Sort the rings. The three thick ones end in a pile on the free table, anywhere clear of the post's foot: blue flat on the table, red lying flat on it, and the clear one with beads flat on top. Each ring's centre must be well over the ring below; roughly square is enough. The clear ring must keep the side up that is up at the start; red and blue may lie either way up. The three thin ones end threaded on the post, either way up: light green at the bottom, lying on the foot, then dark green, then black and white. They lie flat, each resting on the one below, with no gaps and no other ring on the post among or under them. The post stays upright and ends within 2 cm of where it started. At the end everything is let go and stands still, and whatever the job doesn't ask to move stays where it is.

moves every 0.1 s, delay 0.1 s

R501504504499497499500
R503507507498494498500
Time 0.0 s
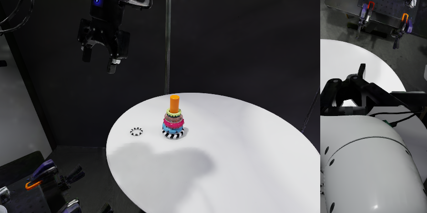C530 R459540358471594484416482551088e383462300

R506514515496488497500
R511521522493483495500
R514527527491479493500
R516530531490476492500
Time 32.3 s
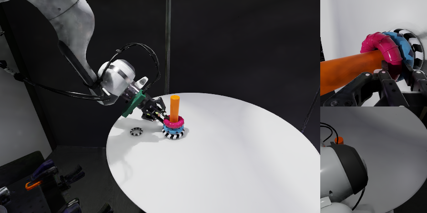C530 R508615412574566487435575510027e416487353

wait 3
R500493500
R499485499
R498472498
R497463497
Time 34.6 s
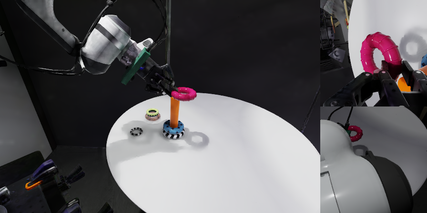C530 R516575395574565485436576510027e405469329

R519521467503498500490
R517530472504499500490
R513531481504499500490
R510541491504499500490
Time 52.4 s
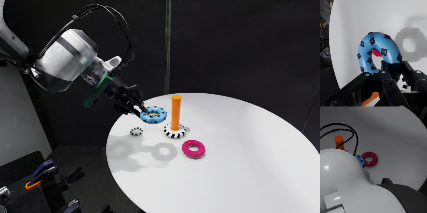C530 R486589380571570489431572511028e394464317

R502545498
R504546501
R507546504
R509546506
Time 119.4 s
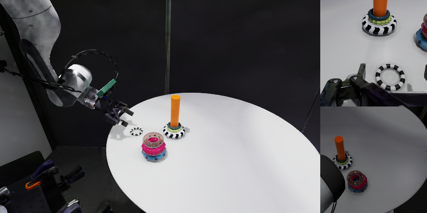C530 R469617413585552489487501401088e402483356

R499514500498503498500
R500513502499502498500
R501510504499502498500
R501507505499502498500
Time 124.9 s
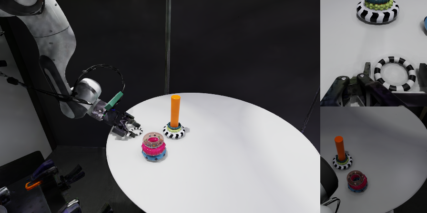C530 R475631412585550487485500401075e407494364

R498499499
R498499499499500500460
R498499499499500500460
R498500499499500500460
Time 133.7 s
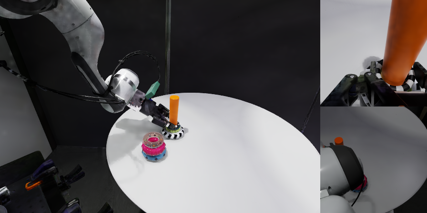C530 R518619410584551485483498401060e421495358

R503499503
R502499503
R502500502
hold
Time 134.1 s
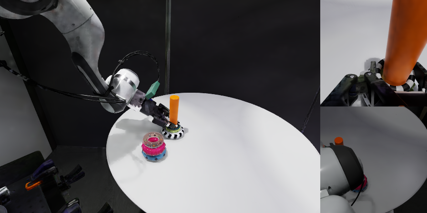C530 R519618411585551486484500401060e421495358

hold
hold
hold
R500500500500500500529
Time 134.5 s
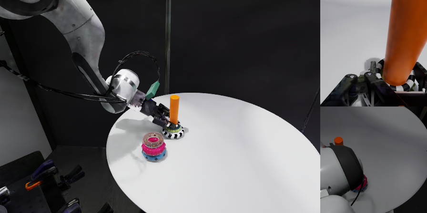C530 R519618411585550486484500401060e421495358

R500500500500500500529
R500500500500500500529
R499500500500500500520
R499500499499500500511
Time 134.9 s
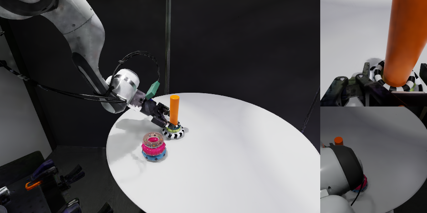C530 R519618411586550487484500401082e421496358

hold
hold
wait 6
R491494501
R483489502
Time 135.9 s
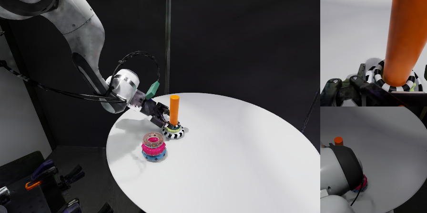C530 R519618411586550486484500401088e421495358

R466478505
R451467505
R438455504
R430447503
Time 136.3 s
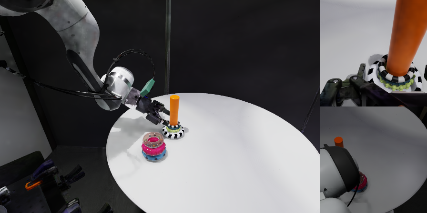C530 R512615414586549487485500401088e417492358

R431445500
R434446497
R447455493
R458464491
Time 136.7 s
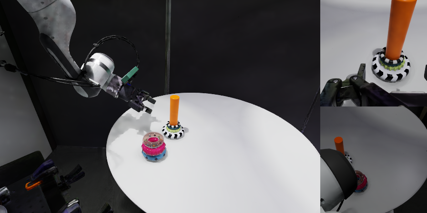C530 R494601419587548487485501401088e407483353

R474478489
R485487488
R492494489
R494496491
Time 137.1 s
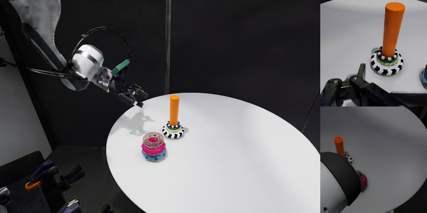C530 R487594418587548487485500401088e403477348

R495497492
R495496493
R496496494
R497496496
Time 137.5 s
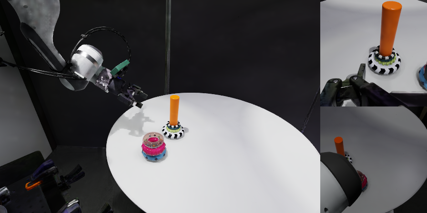C530 R486594417586549486485500401088e402477347

R498497498
hold
hold
R501502500
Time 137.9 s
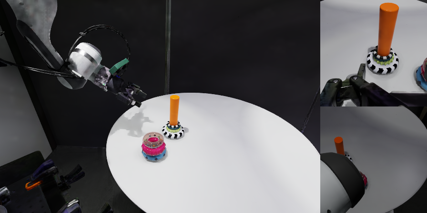C530 R485593416586550486484499401088e402476346

R501502501
R501502501
R501502502
R501502502
R501502502
R501502502
R501502502
R501502502
R501502502
R501501502
R501501502
R501501502
R501500502
R501500502
hold
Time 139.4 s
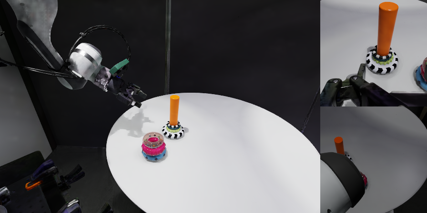C530 R485594415585550486484499401088e402476346

hold
hold
hold
hold
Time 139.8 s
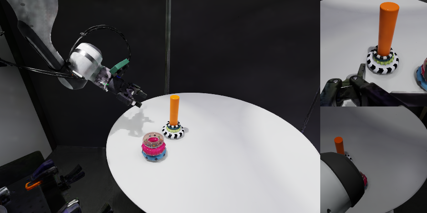C530 R486594416585550486484499401088e402476346

hold
hold
hold
hold
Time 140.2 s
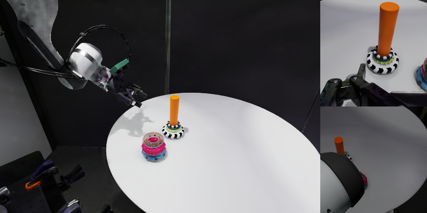C530 R486594416585550486484499401088e402476346

hold
hold
hold
hold
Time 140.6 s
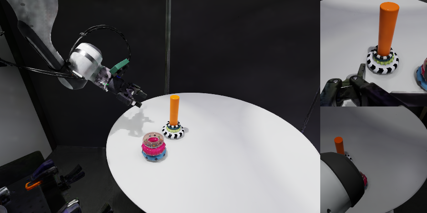C530 R486594416585550486484499401088e402476346

hold
hold
hold
hold
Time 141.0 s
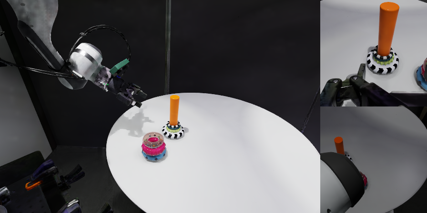C530 R486594416585550486484499401088e402476346

done
